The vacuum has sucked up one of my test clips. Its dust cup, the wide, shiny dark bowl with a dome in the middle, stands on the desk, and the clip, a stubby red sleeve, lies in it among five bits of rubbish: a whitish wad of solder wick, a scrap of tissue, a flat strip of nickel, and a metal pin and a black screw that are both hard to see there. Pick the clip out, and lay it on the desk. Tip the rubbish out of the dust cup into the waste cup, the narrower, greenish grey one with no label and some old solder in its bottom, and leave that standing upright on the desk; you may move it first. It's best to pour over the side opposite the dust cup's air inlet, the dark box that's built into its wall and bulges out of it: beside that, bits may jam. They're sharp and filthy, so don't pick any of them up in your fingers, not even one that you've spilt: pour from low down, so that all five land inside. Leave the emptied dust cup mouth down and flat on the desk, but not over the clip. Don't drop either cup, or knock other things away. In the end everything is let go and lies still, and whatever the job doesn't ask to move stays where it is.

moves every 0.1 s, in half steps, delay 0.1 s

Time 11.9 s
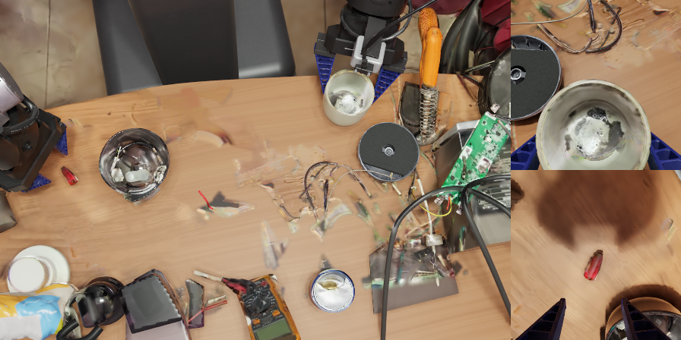C578 R420747305500600500547500588048e382676362 L536750334484574435403500523077e546665436

L478476480500506500500
L463470465498510500500
L443470435498516501500
L428476420498522501500
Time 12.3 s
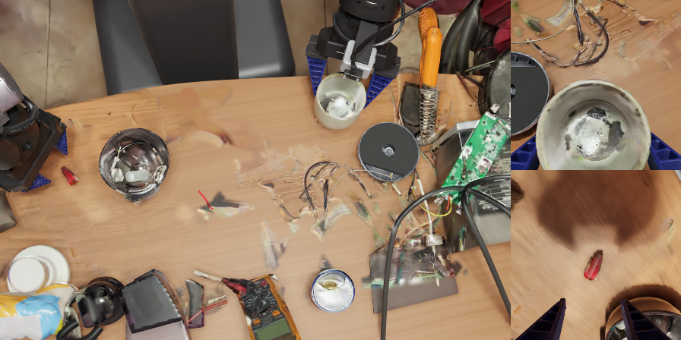C578 R420747305500600500547500588048e382676362 L529747328480575437405500530077e545669431

L425478409496524501500
L422484410498524501500
L429492409498524501500
L433494408498524500500
